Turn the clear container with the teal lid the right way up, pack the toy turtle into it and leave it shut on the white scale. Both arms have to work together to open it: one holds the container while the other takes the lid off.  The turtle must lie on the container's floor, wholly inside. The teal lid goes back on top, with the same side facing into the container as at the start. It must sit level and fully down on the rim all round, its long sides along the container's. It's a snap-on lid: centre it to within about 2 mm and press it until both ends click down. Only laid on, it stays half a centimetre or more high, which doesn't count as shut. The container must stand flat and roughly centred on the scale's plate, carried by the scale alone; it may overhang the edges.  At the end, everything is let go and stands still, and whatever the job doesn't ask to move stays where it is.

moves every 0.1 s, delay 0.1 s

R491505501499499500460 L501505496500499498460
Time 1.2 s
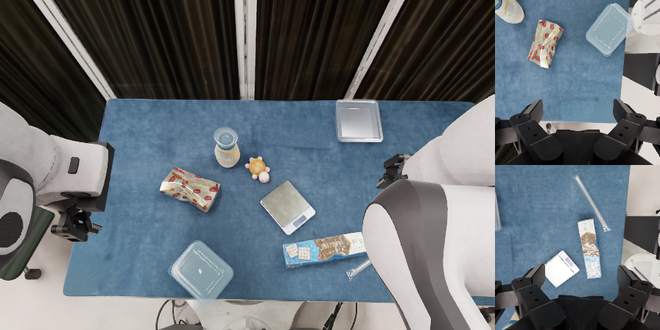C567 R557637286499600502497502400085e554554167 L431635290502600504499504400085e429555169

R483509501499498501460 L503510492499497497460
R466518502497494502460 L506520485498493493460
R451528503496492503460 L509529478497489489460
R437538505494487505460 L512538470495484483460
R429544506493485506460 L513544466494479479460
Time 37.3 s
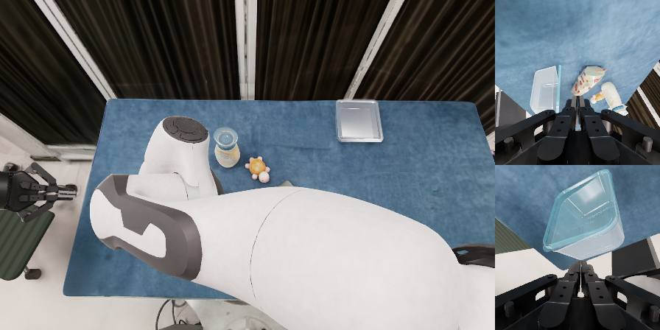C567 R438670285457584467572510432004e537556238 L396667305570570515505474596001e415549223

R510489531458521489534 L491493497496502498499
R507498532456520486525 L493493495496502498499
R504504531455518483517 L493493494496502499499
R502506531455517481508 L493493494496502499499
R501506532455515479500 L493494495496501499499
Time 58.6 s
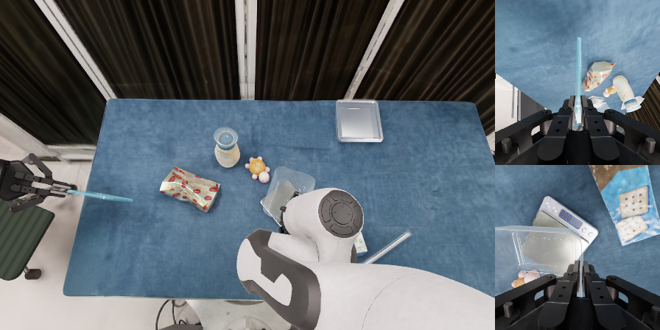C567 R518693296485597519467514406004e547547216 L394666306573569501520477595007e407552227

R500497497
R500497498
R500497498
R500497498
R500497498
R501497498
R501498498
R501499497
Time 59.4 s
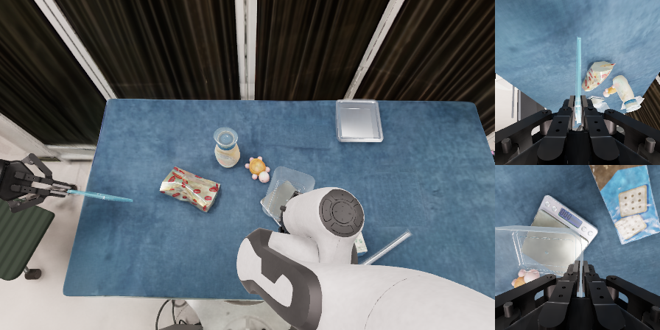C567 R518692296485597519467514406004e547547215 L395666306573569501520477595007e407552227

R501500497
R501501498
hold
hold
hold
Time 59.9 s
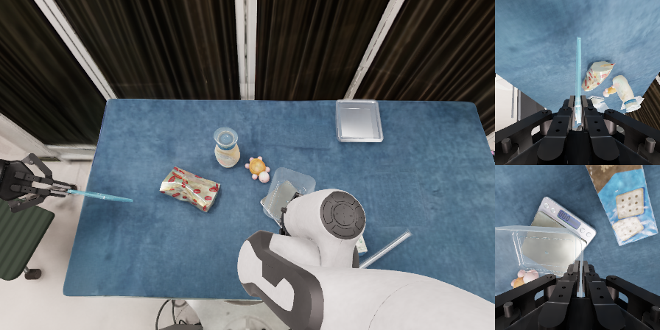C567 R518692295485597519468513406004e547547215 L395666306573569501520477595007e407552227

hold
R501506501
R502511501
R502514501
R502516503
R502516505
R501515506
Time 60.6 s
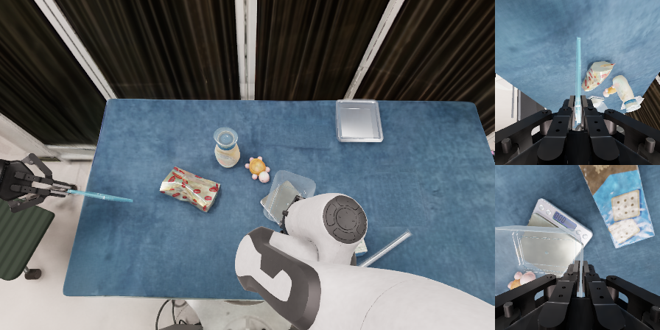C567 R518694294484597519467513406004e546547216 L395666306573569501520477595007e407552227

R500513508
R499511509
R499509509
R499507509
R499507509501499499527
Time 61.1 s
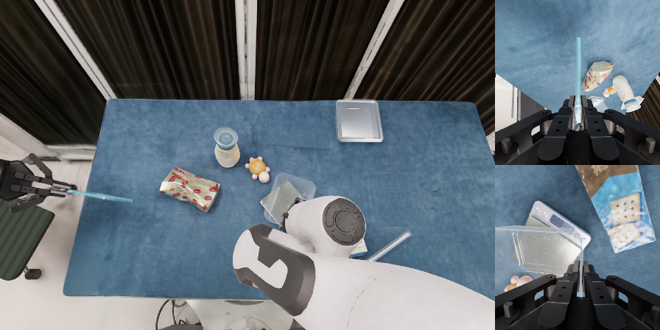C567 R519696293484597519467513406004e545548219 L395666306573569501520477595007e407552227

R499507508501499499527
R500507508501500499525
R499507507500500499516
R501497503500500499507
R503486499
